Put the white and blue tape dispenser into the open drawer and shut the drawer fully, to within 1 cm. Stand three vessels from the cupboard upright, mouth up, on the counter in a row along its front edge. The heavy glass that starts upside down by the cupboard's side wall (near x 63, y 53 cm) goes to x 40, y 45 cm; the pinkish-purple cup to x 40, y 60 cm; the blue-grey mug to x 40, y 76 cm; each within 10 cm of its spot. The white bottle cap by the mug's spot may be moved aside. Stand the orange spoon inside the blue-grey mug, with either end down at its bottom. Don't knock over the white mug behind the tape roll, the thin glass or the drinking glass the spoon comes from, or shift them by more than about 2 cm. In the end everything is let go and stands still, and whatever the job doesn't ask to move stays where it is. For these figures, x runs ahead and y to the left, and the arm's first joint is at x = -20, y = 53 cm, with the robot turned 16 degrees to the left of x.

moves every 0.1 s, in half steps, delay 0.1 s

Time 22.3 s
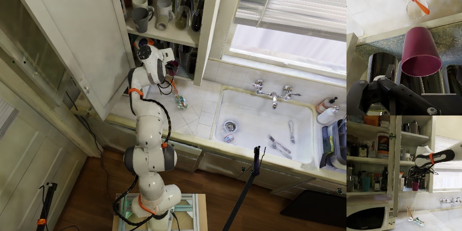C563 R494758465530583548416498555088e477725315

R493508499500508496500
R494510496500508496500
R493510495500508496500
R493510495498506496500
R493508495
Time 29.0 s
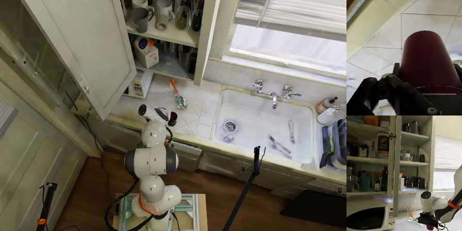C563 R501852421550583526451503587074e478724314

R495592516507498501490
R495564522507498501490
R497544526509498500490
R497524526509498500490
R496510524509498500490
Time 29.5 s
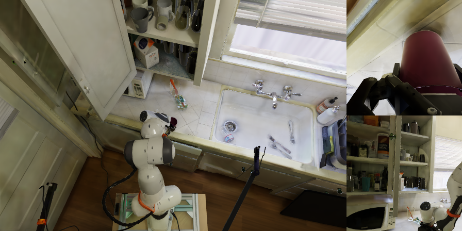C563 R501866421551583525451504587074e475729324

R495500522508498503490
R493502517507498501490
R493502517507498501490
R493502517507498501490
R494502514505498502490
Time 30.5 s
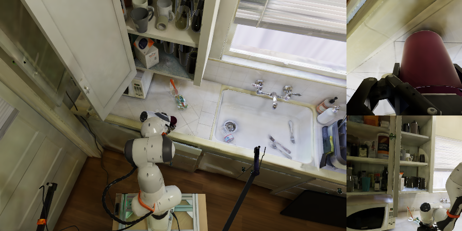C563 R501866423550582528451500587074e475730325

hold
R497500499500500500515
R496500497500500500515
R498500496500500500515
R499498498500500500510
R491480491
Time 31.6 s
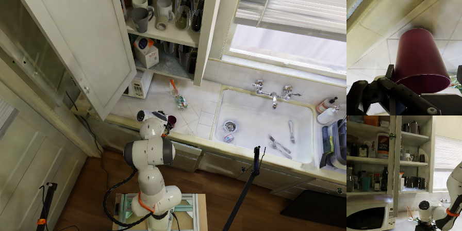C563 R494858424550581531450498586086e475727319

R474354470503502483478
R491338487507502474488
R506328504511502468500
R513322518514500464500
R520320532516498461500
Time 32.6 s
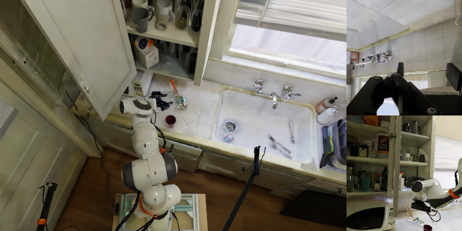C563 R496800437573549548447496585064e478720301

R550368565516490465500
R559374569517490467500
R563380574515488468500
R565388582516486470500
R564394589517484471500
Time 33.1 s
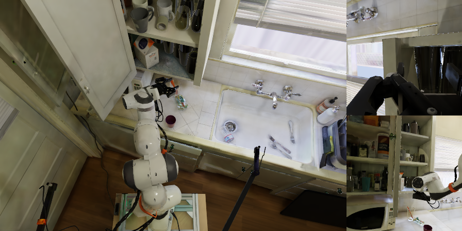C563 R506772451577522560439497579064e479720302

R564398593517484471500
R556410586516484474500
R548420579513486478500
R533442562510490484500
R521458547506492490500
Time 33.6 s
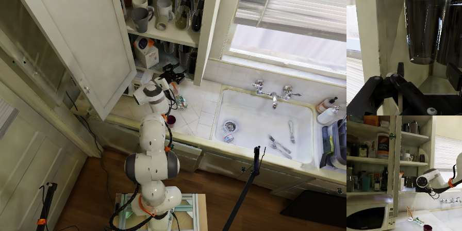C563 R517755465572503569431500572064e479721307

R509476531504496496500
R504488521
R502494513
R502496508
R503496505
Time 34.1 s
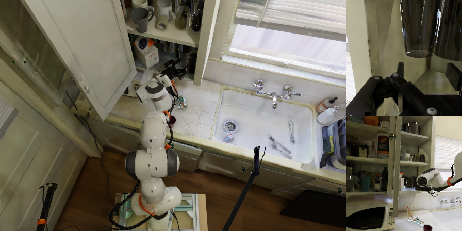C563 R518753468572500570430500572064e479722309

R503494505
R503496505
R502498504
hold
hold
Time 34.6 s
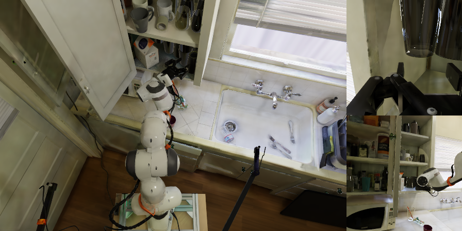C563 R519752469571500570430500571064e479722310

R496500500
hold
hold
hold
hold
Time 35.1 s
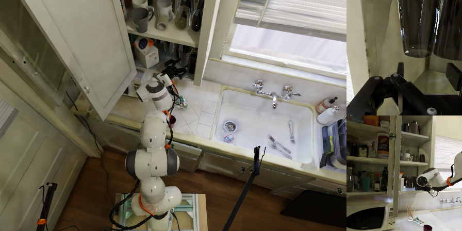C563 R519752469571500570430500571064e479723311

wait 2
R514498511
R527498522
R538498537
R545500547
R546502548
R543502546
R538502541
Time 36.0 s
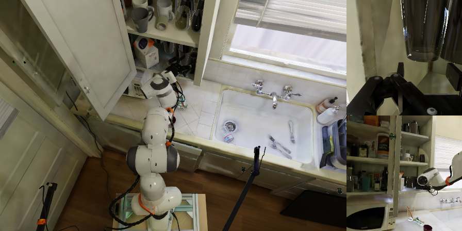C563 R526752475572500570430500572064e480725315

R532502538
R526502534
R521502530
R513502522
R510502515
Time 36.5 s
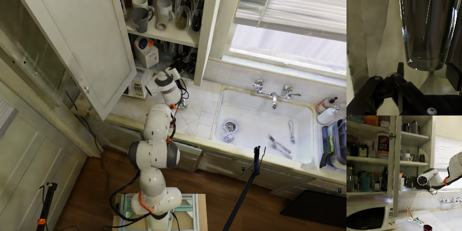C563 R530752480571499570430500571064e480727320

R507502510
R505502506
R506504504
R506504504
R504504503
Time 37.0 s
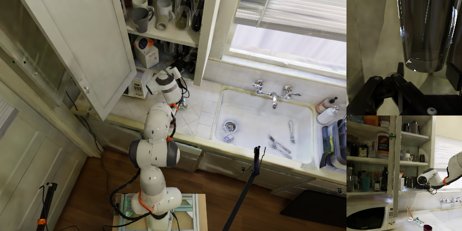C563 R531752481571499570430500571064e480728322

hold
hold
R497502499
hold
hold
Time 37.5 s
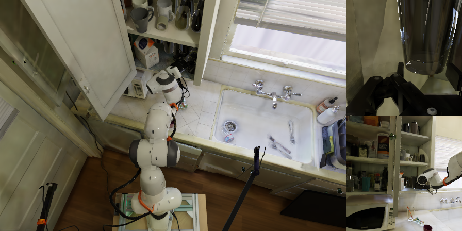C563 R531752481571500570430500571064e480728322

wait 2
R502500499
R503500501
R503500501499500498460
R503500501499500498460
R501500502500500500460
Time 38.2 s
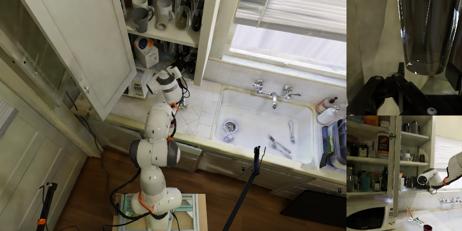C563 R531752481571500570430500571056e480728322

R501500502500500500460
R501500502500500500460
R501500502500500500460
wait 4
R496496491
R491490482
R487490469
R480488454
R468488444500504500490
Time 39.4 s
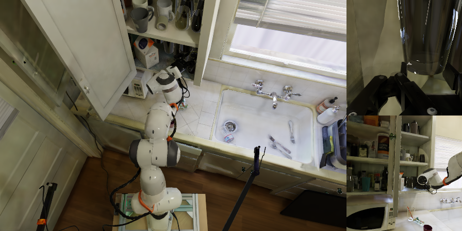C563 R531752481571500570430500571056e480728321

R458488438500506500490
R462494441502508499490
R467498447501508497490
R481500453501508497490
R491498460502506499490
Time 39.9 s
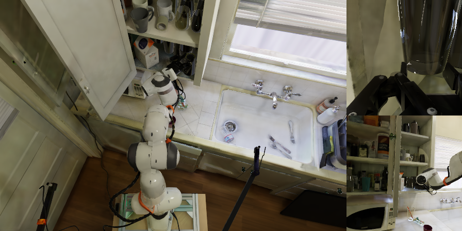C563 R525752477572501569431500572056e480726318

R496498464
R499498467
R497498468
R497498468
R497498472
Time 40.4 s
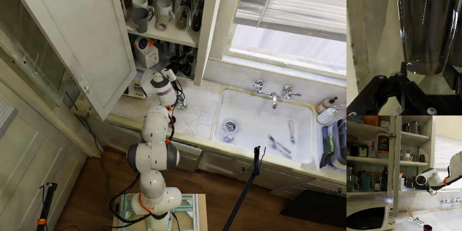C563 R525752475573501569431500573056e479725317

R498498479
R500498487
R502498495
hold
R503498505
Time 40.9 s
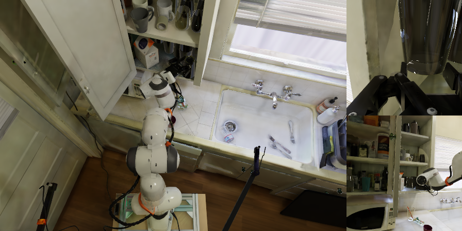C563 R524752472573501568432500573056e480724314

R502498508
R501498506
R501498506
R499498507
R499498507
R499498507
R499498507
R499498507499500498524
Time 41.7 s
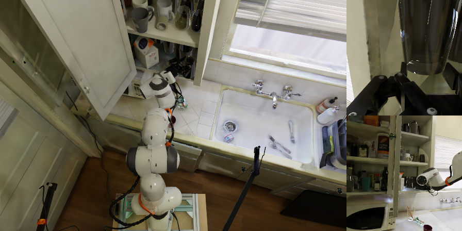C563 R524752472574501568432500574056e480724314

R499498507499500498524
R505510511499500498524
R512522514499500498517
R517536516499500498509
R521544519
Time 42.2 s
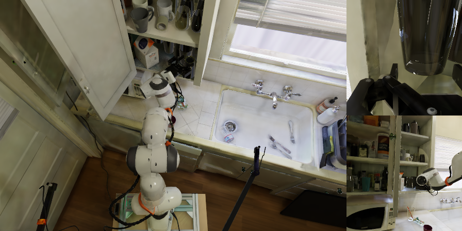C563 R525753473574500568432500574079e479725315

R520542517
R519536515
R514524511
R511516508
R507510505
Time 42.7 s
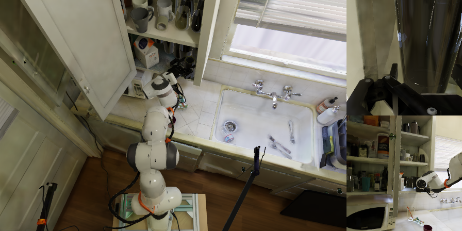C563 R527758475574499567433500574079e479726318

R506508504
R506508504
R505508502
R505508502
R502508504
R497506504
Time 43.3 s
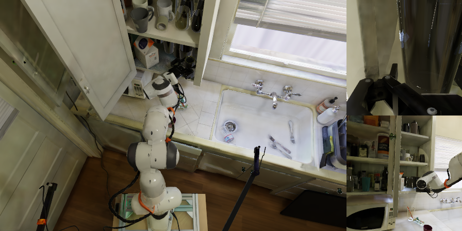C563 R529759475574499567433501574079e479726319

R495504503
R495500503
hold
hold
hold
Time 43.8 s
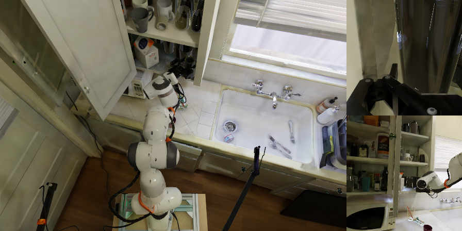C563 R528759475574500568432500574079e479726319

hold
hold
R501500497500500500460
R501500497500500500460
R501500497500500500460
R499500498500500500460
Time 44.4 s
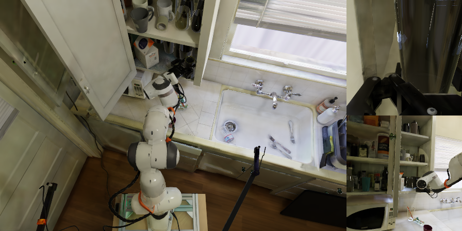C563 R528759475574500568432500574066e479726319

R499500498500500500460
R499500498500500500460
R499500498500500500460
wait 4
R495486494
R489470487
R467468465
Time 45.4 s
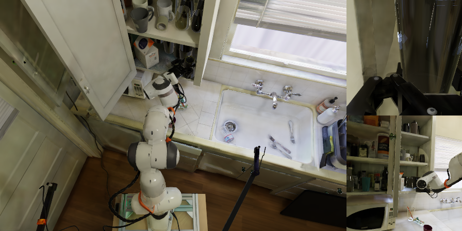C563 R528759475573500568432500573065e479726318

R447468443
R440472411
R442476384
R453486365492508493490
R463494353484508486490
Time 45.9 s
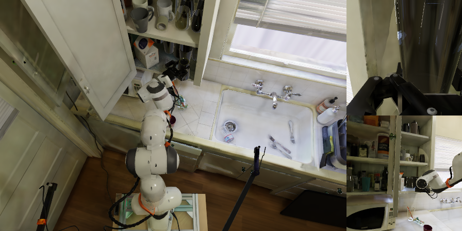C563 R518757468572500570430499572065e479723311

R477512368460514469490
R486528386441518453490
R494540407428520444490
R495548422422522438490
R498550429419522435490
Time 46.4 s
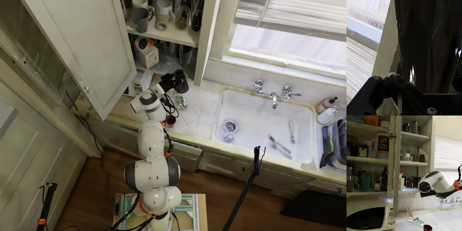C563 R513764450576502565440542568065e480719298

R500550433418522434490
R508556436416520434490
R514564439416518434490
R528576439416512434490
R538584441415508433490
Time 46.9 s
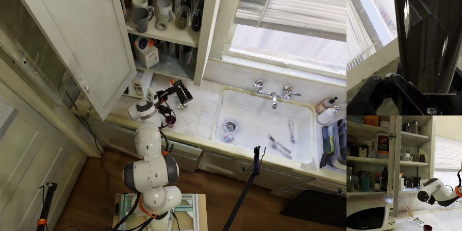C563 R513775442581502559469586541065e479719299

R545588442417502432490
R554588442416500430490
R559588444416498430490
R559586444416496430490
R558590447418494429490
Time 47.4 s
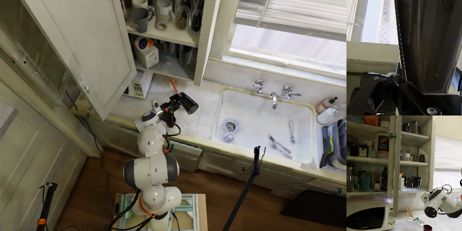C563 R521798432579501561512598482065e479720302

R557594447419494431490
R553606449421492430490
R551612450422488429490
R549620451426484427490
R548624452429482428490
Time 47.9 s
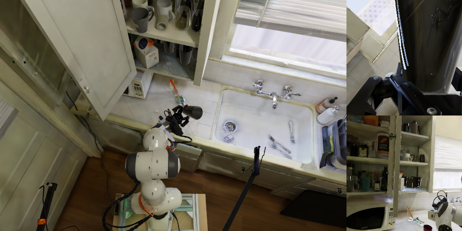C563 R529822423573504568551563441065e480723310

R546626453430482427490
R545626455433480428490
R539618465447484437490
R534610474458486447490
R526598489475492463490
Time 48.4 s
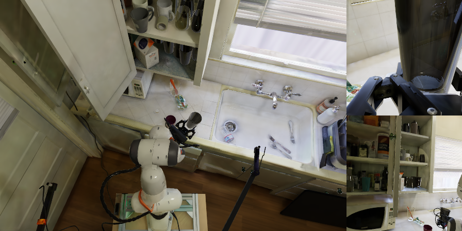C563 R535850413566509575574511434065e481731326

R519592502488496475490
R517572512497498481490
R512558519503500487490
R509540518506500490490
R510526515510502493490
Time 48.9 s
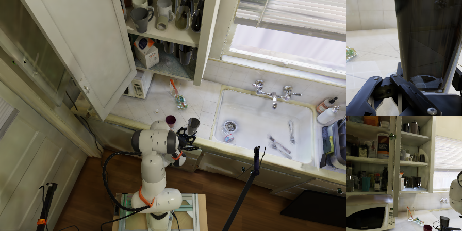C563 R536868412564511576577499436065e479742340

R512506512510504493490
R512492507510504493490
R513492503507506496490
R511492499507506496490
R510492497505506497490
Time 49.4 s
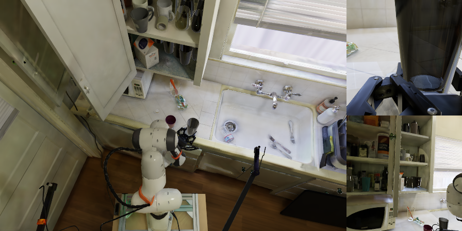C563 R536870414563508577578499437065e479746344

R510492497504506496490
R510492497504504496490
R508492498504504496490
R504492500
R501492502
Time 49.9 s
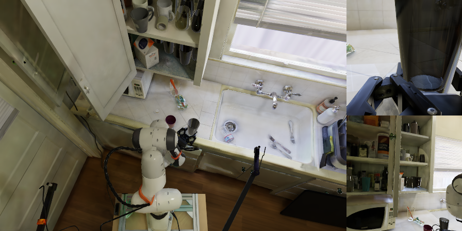C563 R538870413565506576576499435065e479747345

R499490503
R496490502
R498492501
R498492501
R500494500
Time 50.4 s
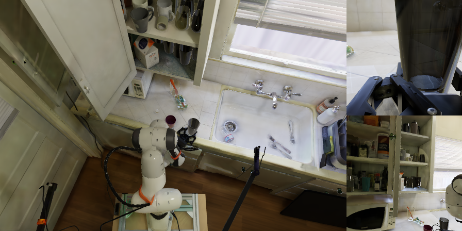C563 R538869413565505576576499435065e478748346

R502494499
R502494499
R502494499
R502496499
R502496499
R502496499
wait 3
R498502496
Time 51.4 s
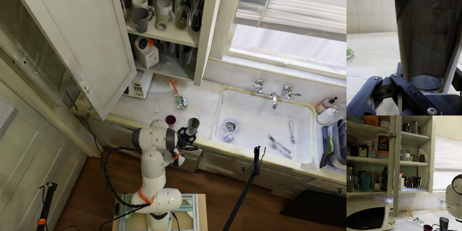C563 R538868414565504576576500435065e478747345

R498502496
R498502496498500501524
R498502496498500501523
R499500498498500501523
R499502498498500501517
R486504480498500501508
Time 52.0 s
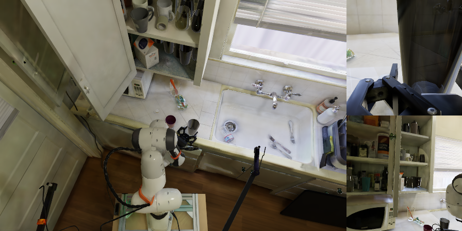C563 R538867414565504576576500435088e478747345

R471504465
R453498445
R438490435
R430466439503500505500
R430444448505502511500
